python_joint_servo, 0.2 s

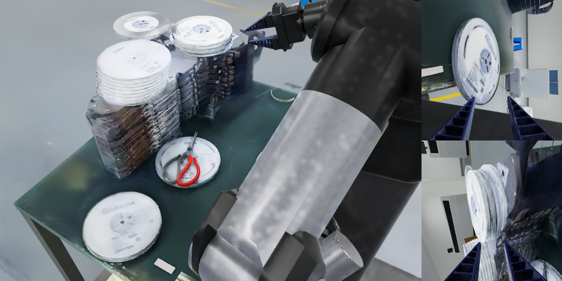R joints 30 -20 -2 -140 -31 32 -8, 361 -249 237, 92 10 -37, -37 -4 -93, 33. L joints -17 55 -104 -102 66 -41 59, 75 34 60, 40 -84 -37, -1 -41 91, 45. Camera -21 601 733, 37 -61 -70, -86 -51 -1
right.servo_j([0.516, -0.352, -0.040, -2.447, -0.536, 0.551, -0.136])
right.gripper.move(0.033)
left.servo_j([-0.298, 0.966, -1.820, -1.781, 1.158, -0.713, 1.034])
left.gripper.move(0.045)

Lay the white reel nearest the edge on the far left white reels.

right.servo_j([0.516, -0.371, -0.032, -2.447, -0.513, 0.540, -0.102])
right.gripper.move(0.034)
left.servo_j([-0.227, 0.854, -1.843, -1.596, 1.160, -0.841, 0.851])
left.gripper.move(0.042)
